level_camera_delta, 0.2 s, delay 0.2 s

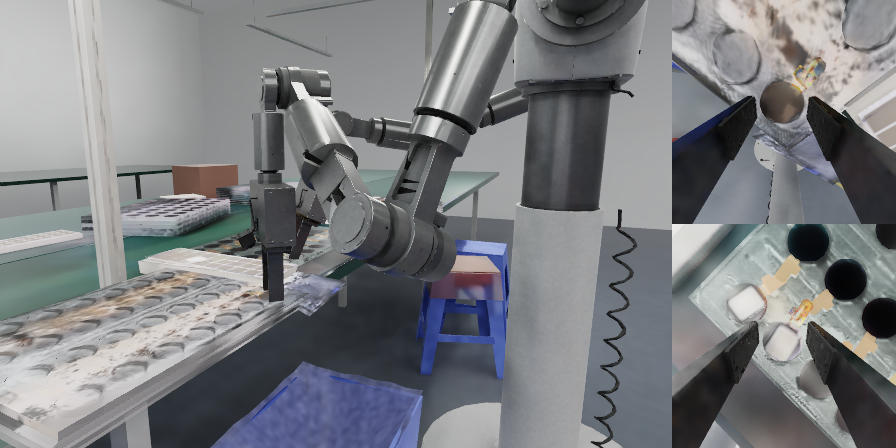R -104 245 971, -37 92 -13, -33 0 94, 46. L -104 232 665, -1 100 0, -31 0 95, 47. Camera 266, 0 18 98, 100 1 0

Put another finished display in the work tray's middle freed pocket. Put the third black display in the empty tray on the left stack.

R503485505500500500499 L501492501500500500499
